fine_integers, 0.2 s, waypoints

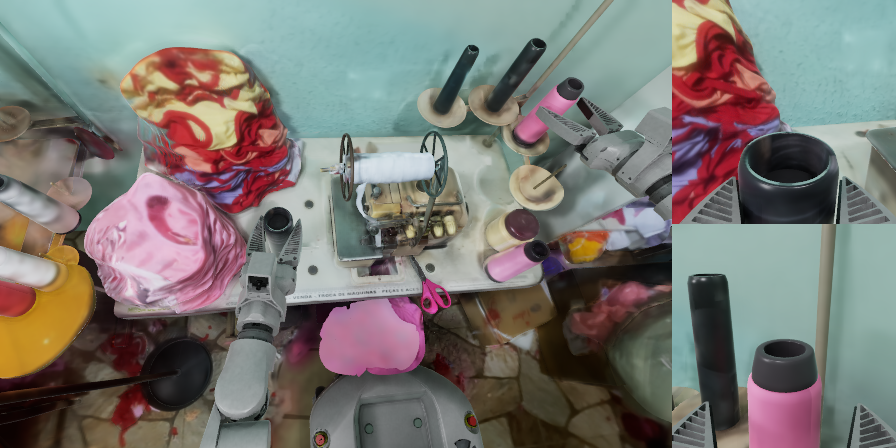R 826 -309 278, 94 21 -26, 22 -98 0, 99. L 646 313 134, 92 -15 -36, -15 -99 0, 70. Camera 382 268 771, 37 -11 -92, -9 -99 8
82604,-30867,27809,-23813,-2592,-18189,9859,64594,31284,13356,25079,-1900,17256,7031

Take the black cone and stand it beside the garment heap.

84213,-30722,27804,-23755,-2802,-18152,9966,64942,31755,13208,25014,-1722,17411,3013
